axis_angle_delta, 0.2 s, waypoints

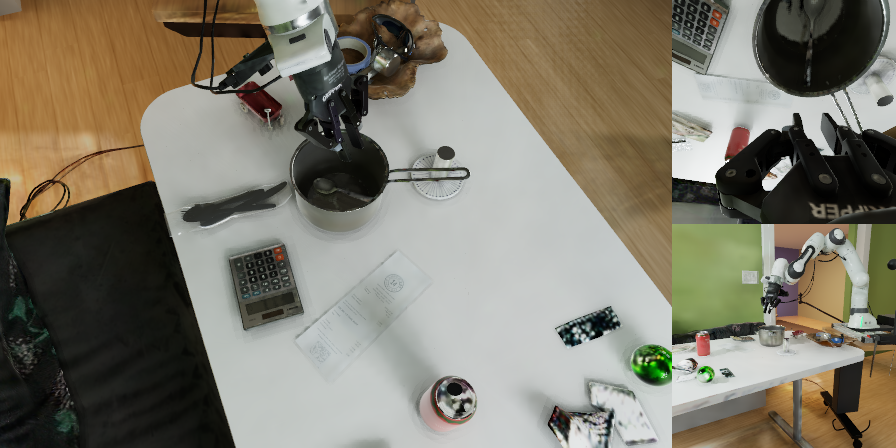R 672 156 208, 30 35 -89, -77 63 -2, 29. Camera 1125 140 823, -46 0 -89, -2 100 1

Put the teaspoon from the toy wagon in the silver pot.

position: -1.7 -0.1 0.3; rotation: -0.01 0.69 0.73 1.8; gripper: 2.8
